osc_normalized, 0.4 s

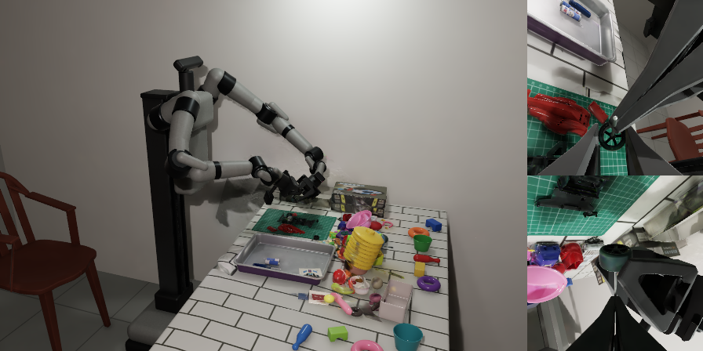R 466 -13 144, 50 62 -61, -57 76 31, 1. L 451 -7 114, -36 -88 -31, -73 7 68, 21. Camera 908 -1657 834, -32 88 -34, 94 34 0

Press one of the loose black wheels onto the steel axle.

[-0.019, -0.005, -0.020, 0.005, 0.021, -0.011, 1.00, 0.022, 0.007, 0.027, 0.000, 0.000, 0.000, 1.00]
